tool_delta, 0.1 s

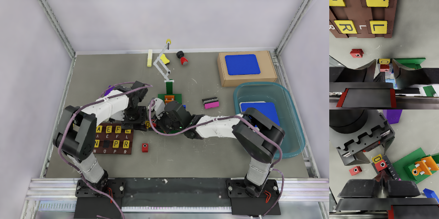R -62 897 434, -70 58 42, 51 0 86, 0. L -126 906 439, 0 100 2, 0 -2 100, 53. Camera 959, -3 87 49, 100 4 0

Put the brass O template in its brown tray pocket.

R500500500500500500500 L498500501502499500501
